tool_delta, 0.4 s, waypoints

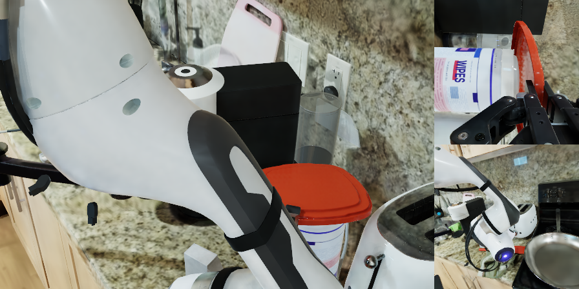R 105 509 581, 28 0 96, -1 -100 0, 12. Camera 742, 0 55 83, 100 0 0

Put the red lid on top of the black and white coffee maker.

R502521495501500501488
